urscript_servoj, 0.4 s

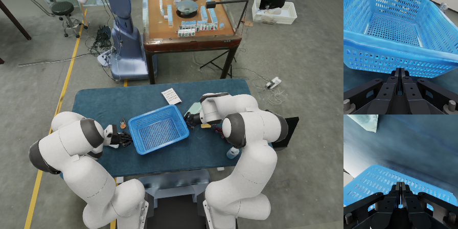R joints -15 27 19 -131 76 131 -46, 494 -60 63, 6 83 -56, -88 -22 -42, 2. L joints 29 21 0 -142 -61 114 98, 380 262 62, 11 -85 -51, -91 -29 30, 2. Camera -32 4 1146, 48 0 -88, -2 -100 -2
servoj([-0.2583, 0.4794, 0.3275, -2.2801, 1.3270, 2.2793, -0.8030]) # right
rq_move(250) # right
servoj([0.5062, 0.3626, -0.0031, -2.4865, -1.0565, 1.9824, 1.7048]) # left
rq_move(250) # left

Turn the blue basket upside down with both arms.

servoj([-0.2317, 0.3900, 0.3109, -2.2486, 1.1290, 2.1546, -0.4399]) # right
rq_move(255) # right
servoj([0.5136, 0.3166, 0.0086, -2.4473, -0.9862, 1.8062, 1.4676]) # left
rq_move(254) # left
